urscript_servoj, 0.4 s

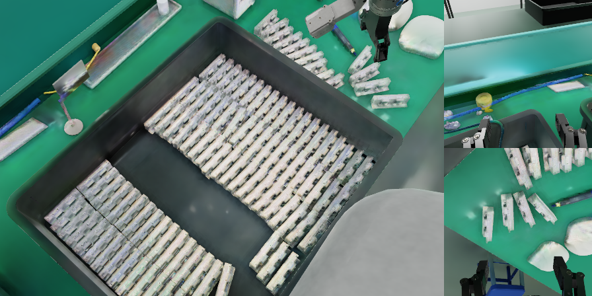R joints 39 102 -60 -99 6 40 66, 258 -600 213, -3 -26 -96, 78 -61 14, 72. L joints 12 27 -29 -125 -30 45 -25, 470 327 352, 93 -27 -24, -27 -96 1, 72. Camera 139 58 907, 27 -35 -90, -79 -62 0
servoj([0.6881, 1.7864, -1.0514, -1.7258, 0.1110, 0.6959, 1.1449]) # right
rq_move(0) # right
servoj([0.2156, 0.4764, -0.5016, -2.1892, -0.5295, 0.7849, -0.4350]) # left
rq_move(0) # left

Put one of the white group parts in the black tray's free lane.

servoj([0.6879, 1.8107, -1.0960, -1.7279, 0.1835, 0.6679, 1.0652]) # right
rq_move(134) # right
